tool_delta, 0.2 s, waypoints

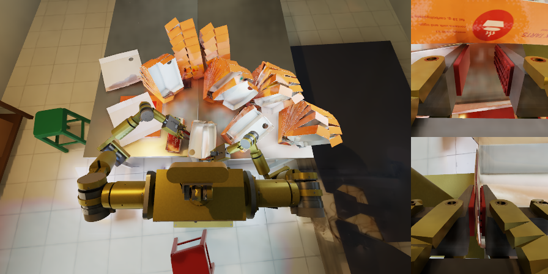R 22 1180 246, -56 83 -7, 0 8 100, 4. L -115 1123 388, 59 78 -20, -20 -10 -97, 27. Camera 1218, 0 95 32, 100 0 0

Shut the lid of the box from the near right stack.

R501496501500500500496 L513499501500502501501
